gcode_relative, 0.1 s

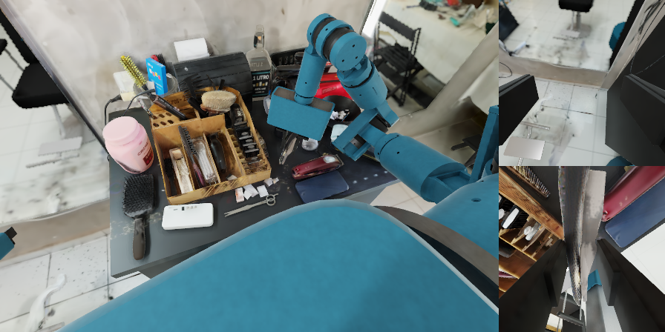R 366 -351 149, -4 9 -99, -81 -58 -2, 25. L 544 420 43, 77 -1 -64, -1 -100 1, 72. Base. Head -30 54. Camera 53 -31 650, 50 -31 -81, -50 -87 2

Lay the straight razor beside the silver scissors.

T1 G91 G1 X-1.4 Y5.4 Z-5.0 A-0.7 B0.4 C-2.0 S17.8
